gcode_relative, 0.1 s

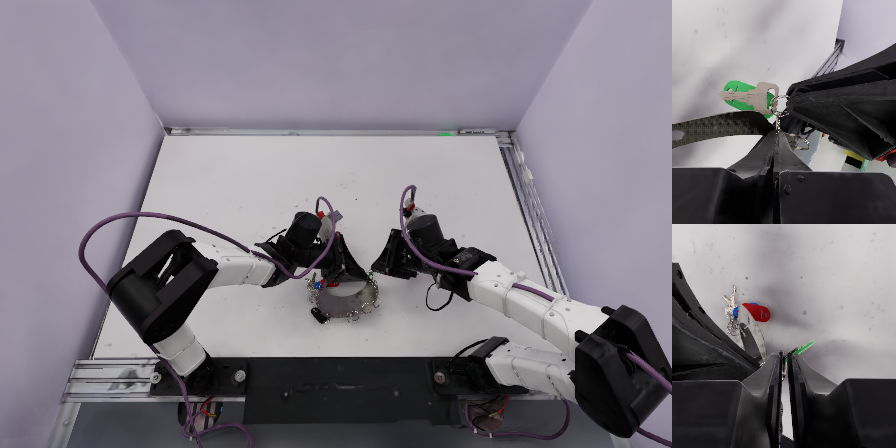R 230 -90 104, 49 51 -71, 8 -83 -55, 3. L 210 -54 97, 12 -87 -47, 1 -47 88, 1. Camera -110 11 854, 52 0 -86, 0 -100 0

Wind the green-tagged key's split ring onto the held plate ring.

T1 G91 G1 X0.2 Y-0.1 Z0.6 A0.0 B0.0 C0.0 S0.0
T2 G91 G1 X0.0 Y0.0 Z0.0 A0.0 B0.0 C0.0 S0.0
